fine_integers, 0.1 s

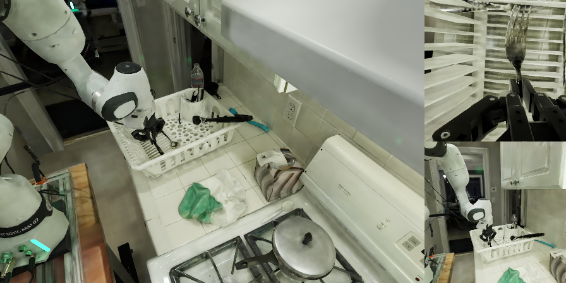R 403 191 63, 7 15 -99, 98 16 10, 8. Camera 291 -523 712, 34 64 -69, 88 -47 0
40259,19133,6256,-19960,-23572,-2548,810

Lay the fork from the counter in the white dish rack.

41147,19936,6064,-19888,-23521,-2995,8
